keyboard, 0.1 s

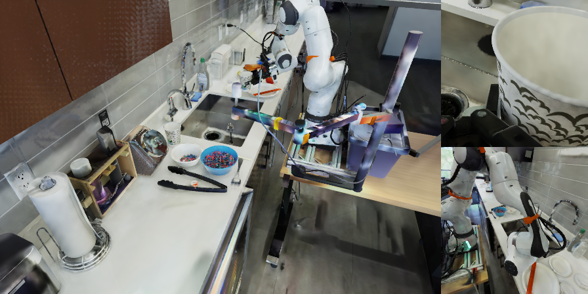R 153 738 1683, -93 38 -6, -8 -5 100, 79. Camera 868, 0 60 80, 100 0 0

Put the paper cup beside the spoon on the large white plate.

> d10 f1 w11
